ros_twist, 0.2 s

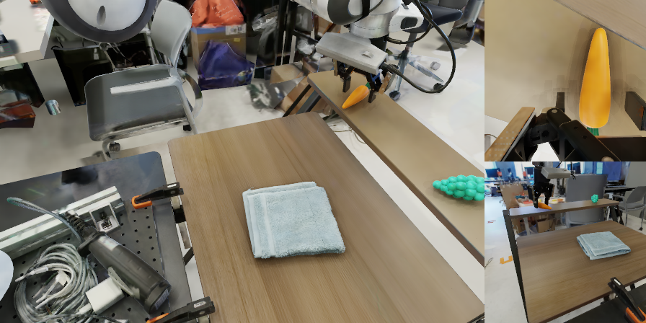R 815 231 131, 18 10 -98, -48 88 0, 64. Camera 364 -329 531, 20 70 -69, 96 -27 0

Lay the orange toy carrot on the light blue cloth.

twist: {linear: {x: -0.001, y: -0.002, z: 0.001}, angular: {x: 0.00, y: 0.00, z: 0.00}}
gripper: {position: 0.063}
